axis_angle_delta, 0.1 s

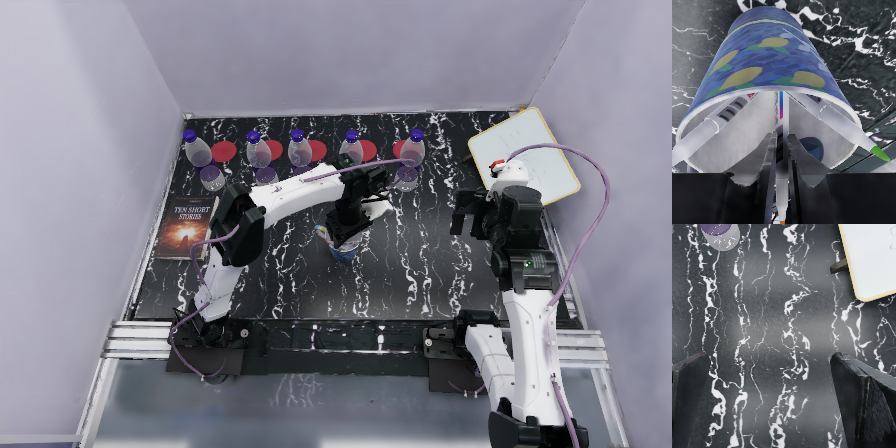R 225 -298 248, 86 2 -51, 2 -100 0, 91. L 224 5 92, -6 -5 -100, -84 -53 8, 9. Camera -214 -38 958, 49 5 -87, 6 -100 -3

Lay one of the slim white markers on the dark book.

right rotation: 0.03 -0.11 0.99 0.1
left position: -0.3 0.7 4.0; rotation: -0.92 -0.39 -0.01 1.2; gripper: 0.0
